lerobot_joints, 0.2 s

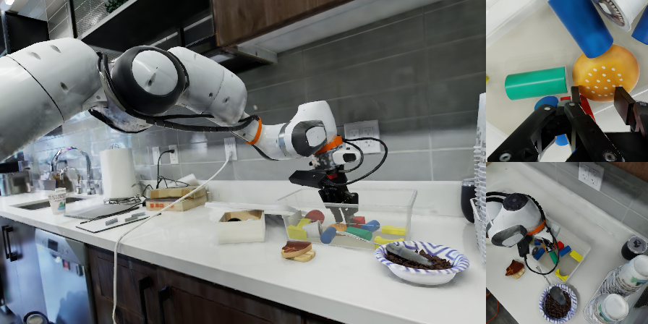R joints -12 56 -10 -62 6 131 12, 790 -261 36, 20 -11 -97, 53 85 1, 41. Camera 0 -520 279, 80 60 -6, 59 -80 -10
{"j1.pos": -11.5, "j2.pos": 56.1, "j3.pos": -10.2, "j4.pos": -61.6, "j5.pos": 6.5, "j6.pos": 130.7, "j7.pos": 12.3, "grip.pos": 47}

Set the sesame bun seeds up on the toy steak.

{"j1.pos": -11.0, "j2.pos": 55.1, "j3.pos": -10.5, "j4.pos": -64.6, "j5.pos": 6.0, "j6.pos": 131.2, "j7.pos": 12.6, "grip.pos": 47}
